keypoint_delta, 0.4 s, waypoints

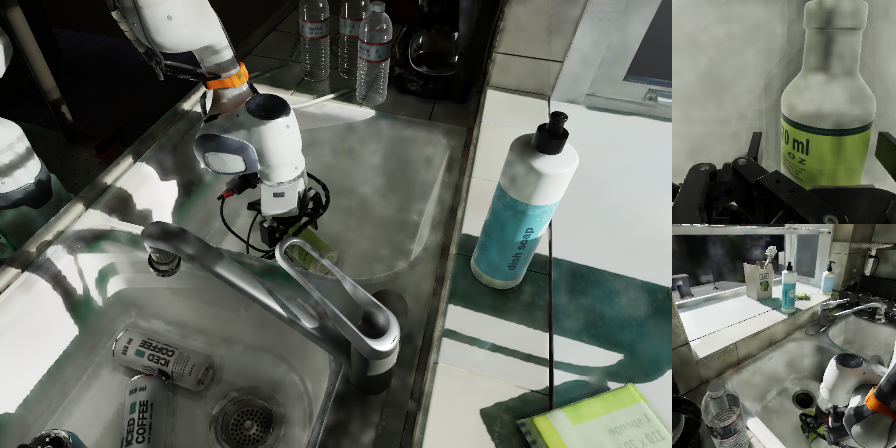R -77 725 661, 7 100 6, 72 -10 68, 88. Camera 515, 1 71 70, 100 -1 0

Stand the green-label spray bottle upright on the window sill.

R510521500501500502500499502
